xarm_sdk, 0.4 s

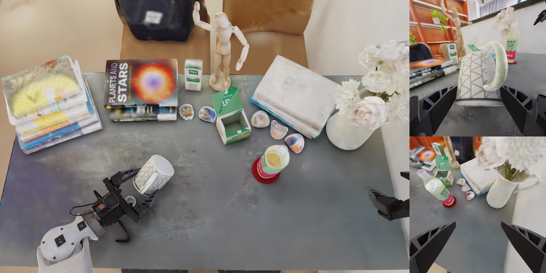R 262 -414 225, 54 22 -81, 38 -93 0, 89. L 307 156 55, 66 -72 -22, -75 -66 -4, 77. Camera 150 1 866, 34 -1 -94, 0 -100 1
right.set_servo_cartesian([261.7, -414.5, 224.7, -179.9, -35.7, 22.0])
right.set_gripper_position(843)
left.set_servo_cartesian([307.5, 156.3, 55.1, -169.0, -77.1, -59.0])
left.set_gripper_position(732)

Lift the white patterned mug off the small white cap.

right.set_gripper_position(850)
left.set_servo_cartesian([347.7, 114.9, 86.5, -141.7, -51.1, -109.4])
left.set_gripper_position(581)
